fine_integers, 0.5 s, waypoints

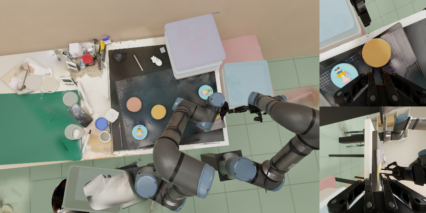R 321 -320 8, -1 97 -26, -1 26 97, 28. L 358 -167 20, 0 0 -100, -91 42 0, 22. Camera 177 140 1418, 17 -2 -98, -16 -99 -1
32148,-31965,762,150,-24892,-19119,2771,35845,-16683,1983,-16847,26490,0,2151

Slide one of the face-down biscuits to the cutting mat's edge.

32146,-31961,777,154,-24892,-19112,2742,34841,-18500,1926,-17196,26261,-4,2140
